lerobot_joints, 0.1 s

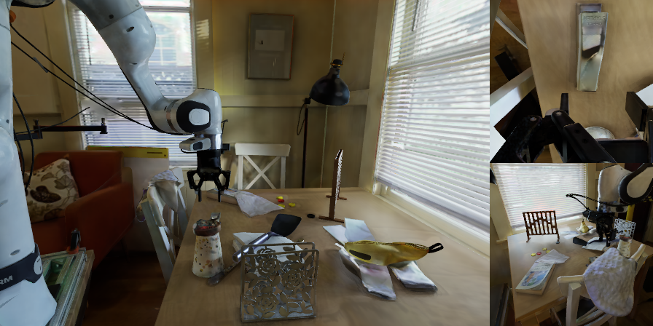R joints 21 6 4 -137 -2 143 143, 450 213 135, -1 -1 -100, 90 -43 0, 60. Camera 250 -526 424, 39 89 -21, 92 -40 1
{"j1.pos": 21.3, "j2.pos": 6.1, "j3.pos": 4.1, "j4.pos": -137.2, "j5.pos": -1.8, "j6.pos": 143.1, "j7.pos": 143.1, "grip.pos": 69}

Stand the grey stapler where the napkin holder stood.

{"j1.pos": 20.9, "j2.pos": 6.8, "j3.pos": 4.3, "j4.pos": -136.3, "j5.pos": -1.6, "j6.pos": 142.7, "j7.pos": 142.6, "grip.pos": 69}
